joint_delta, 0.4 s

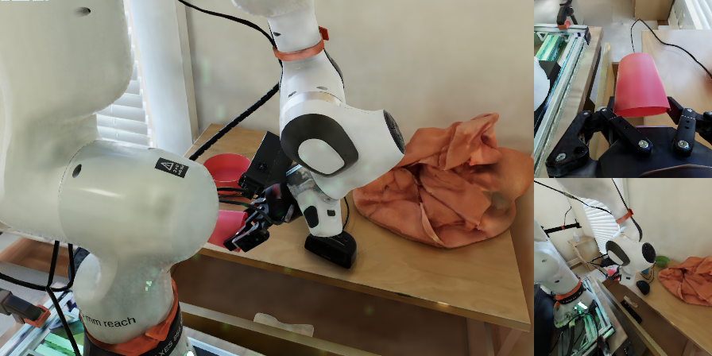R joints 6 3 -36 -158 42 120 18, 259 -18 83, -13 70 -70, 99 13 -5, 77. Camera -248 -289 630, 74 31 -60, 38 -93 0

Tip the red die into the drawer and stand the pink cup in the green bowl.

R520314595465366635753460
